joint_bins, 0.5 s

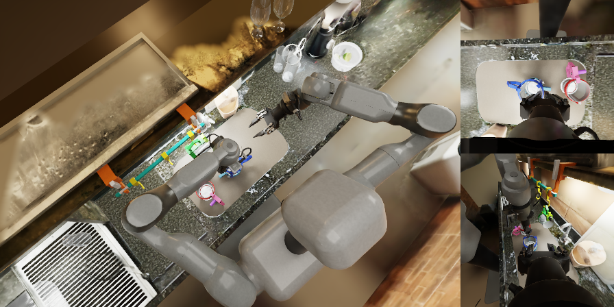R joints 123 19 -154 117 72 -22 -52, 389 -187 267, 20 67 -71, 96 -28 1, 49. L joints -46 -74 84 -106 -8 -2 68, 361 -21 102, -1 -1 -100, -8 100 -1, 10. Camera 132 133 1272, 23 -18 -96, -62 -79 0

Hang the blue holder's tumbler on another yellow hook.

128 128 128 128 128 128 128 140 115 199 96 56 117 175 108 0
